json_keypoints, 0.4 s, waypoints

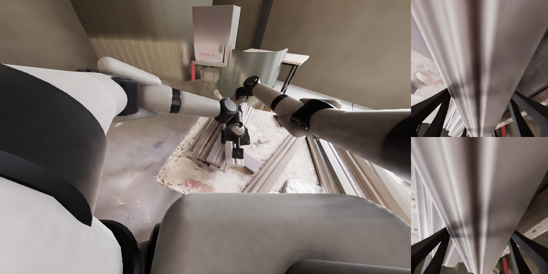R 645 -84 76, 27 -2 -96, 6 100 -1, 78. L 444 -73 77, 28 -3 -96, 6 100 -1, 78. Base. Camera 64 61 510, 70 0 -72, 1 -100 0
{"right": {"points": [612.3, -81.6, 191.9, 641.9, -133.4, 76.8, 647.9, -35.3, 76.1]}, "left": {"points": [411.0, -69.9, 192.5, 447.3, -24.1, 76.7, 440.9, -122.4, 77.7]}, "base": [0.0, 0.0, 0.000]}

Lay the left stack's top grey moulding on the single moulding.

{"right": {"points": [610.2, -81.9, 201.7, 639.0, -123.3, 85.7, 644.1, -43.4, 86.1]}, "left": {"points": [408.0, -69.6, 201.3, 442.9, -31.4, 85.8, 437.4, -111.6, 85.6]}, "base": [-0.1, -0.1, 0.000]}
